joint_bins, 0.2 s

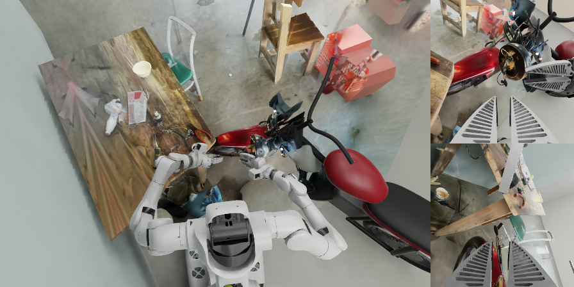R joints -80 -44 1 -113 -32 14 21, 485 -160 15, 71 55 -45, 57 -6 82, 29. L joints 37 32 20 -115 -47 71 -16, 486 -23 35, 29 -69 -66, -69 -63 36, 24. Camera -139 37 1358, 48 -3 -88, -11 -99 -2

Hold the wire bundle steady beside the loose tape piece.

150 121 112 143 116 139 129 64 100 126 157 163 135 113 106 51
